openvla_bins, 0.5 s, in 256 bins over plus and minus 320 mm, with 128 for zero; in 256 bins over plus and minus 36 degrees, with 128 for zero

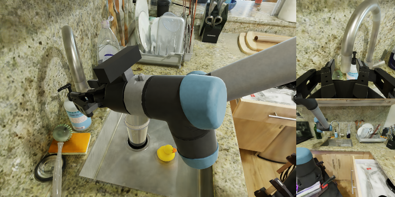R -147 -20 414, -81 -9 57, 51 -57 64, 45. Camera 673, 2 -73 -68

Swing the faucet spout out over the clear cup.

126 128 129 128 128 128 137
